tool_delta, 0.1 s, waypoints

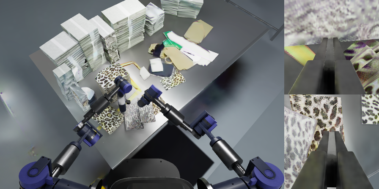R 90 1176 589, 18 84 50, 82 -42 40, 0. L -115 1268 525, 3 98 -20, 16 -21 -97, 0. Camera 1310, 2 89 46, 100 -2 0

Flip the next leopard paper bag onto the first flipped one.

R479488510508492510528 L500501500500500499500
